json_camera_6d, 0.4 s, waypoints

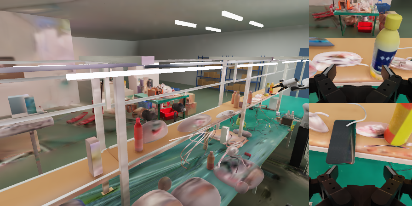R 2319 -214 3111, -49 62 61, 65 -21 73, 85. L 2035 -263 2852, -55 30 78, 78 -17 61, 85. Camera 1160, 0 -96 -27
{"right": {"position": [2.319, -0.214, 3.111], "rotation": [-0.586, -0.754, 0.298, 0.646, -0.212, 0.733], "gripper": 0.085}, "left": {"position": [2.035, -0.263, 2.852], "rotation": [-0.316, -0.939, 0.136, 0.776, -0.173, 0.607], "gripper": 0.085}}

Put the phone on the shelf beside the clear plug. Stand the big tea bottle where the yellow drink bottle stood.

{"right": {"position": [2.321, -0.215, 3.109], "rotation": [-0.584, -0.755, 0.299, 0.647, -0.210, 0.733], "gripper": 0.085}, "left": {"position": [2.035, -0.263, 2.852], "rotation": [-0.315, -0.940, 0.136, 0.775, -0.172, 0.608], "gripper": 0.085}}
